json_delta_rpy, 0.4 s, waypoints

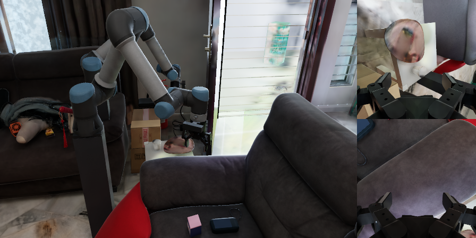R 521 -455 717, -5 -3 -100, -82 57 3, 85. L 549 352 611, -15 -70 -70, -14 -68 72, 85. Camera 238 -1575 1467, 15 88 -46, 98 -17 0

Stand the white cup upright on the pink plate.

{"right": {"position": {"x": 39.0, "y": 113.2, "z": -49.4}, "rotation": {"roll": 0.9, "pitch": -0.2, "yaw": 23.7}}, "left": {"position": {"x": 0.0, "y": 0.2, "z": 0.3}}}
